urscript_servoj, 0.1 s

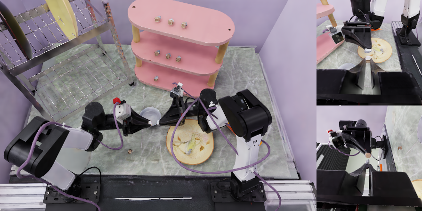R joints 21 115 37 77 -75 90, 237 -24 144, -12 99 0, -1 0 -100, 8. L joints -27 89 20 67 58 1, 225 33 150, 10 -99 -1, -99 -10 1, 13. Camera -174 7 947, 51 -2 -86, -1 -100 1
servoj([0.3708, 2.0051, 0.6470, 1.3406, -1.3098, 1.5647]) # right
rq_move(231) # right
servoj([-0.4693, 1.5503, 0.3521, 1.1643, 1.0042, 0.0187]) # left
rq_move(217) # left

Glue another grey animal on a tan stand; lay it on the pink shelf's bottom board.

servoj([0.3736, 2.0129, 0.6473, 1.3698, -1.3055, 1.5802]) # right
rq_move(252) # right
servoj([-0.4721, 1.5412, 0.3585, 1.1501, 0.9868, 0.0197]) # left
rq_move(234) # left
